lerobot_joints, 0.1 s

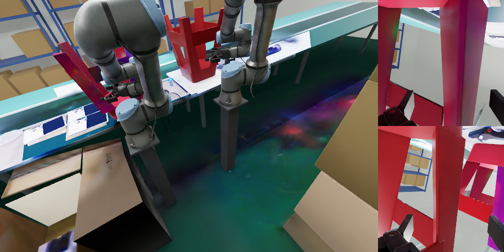R joints -118 -83 -138 -154 190 -28, 291 -312 976, 60 79 -5, -78 58 -21, 87. L joints -93 -67 -150 -152 209 -20, 264 395 962, 51 85 -7, -85 49 -19, 88. Camera -719 293 1364, 71 -28 -65, -46 -88 -13
{"right_j1.pos": -118.0, "right_j2.pos": -83.4, "right_j3.pos": -138.4, "right_j4.pos": -153.6, "right_j5.pos": 190.2, "right_j6.pos": -28.4, "right_grip.pos": 99, "left_j1.pos": -92.6, "left_j2.pos": -66.9, "left_j3.pos": -149.6, "left_j4.pos": -152.3, "left_j5.pos": 209.1, "left_j6.pos": -19.6, "left_grip.pos": 100}

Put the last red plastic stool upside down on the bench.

{"right_j1.pos": -118.0, "right_j2.pos": -83.4, "right_j3.pos": -138.4, "right_j4.pos": -153.6, "right_j5.pos": 190.2, "right_j6.pos": -28.4, "right_grip.pos": 100, "left_j1.pos": -98.2, "left_j2.pos": -68.8, "left_j3.pos": -148.4, "left_j4.pos": -153.3, "left_j5.pos": 203.6, "left_j6.pos": -21.7, "left_grip.pos": 100}
